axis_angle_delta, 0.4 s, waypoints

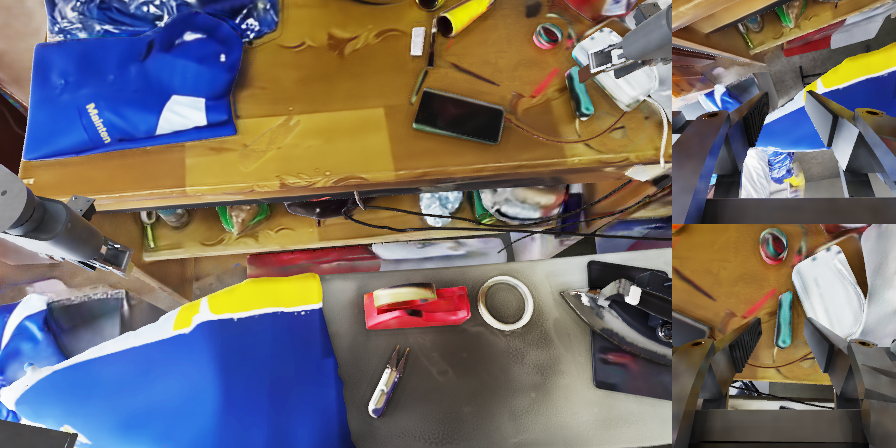R 759 -350 78, 32 2 -95, 9 -100 0, 50. L 490 391 62, 0 1 -100, -25 -97 0, 41. Camera 311 96 685, 34 -3 -94, -5 -100 1

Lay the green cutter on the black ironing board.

right position: 0.5 -0.1 0.2; rotation: 0.18 0.29 -0.94 1.1; gripper: 5.1
left position: 0.0 0.0 0.0; gripper: 4.2
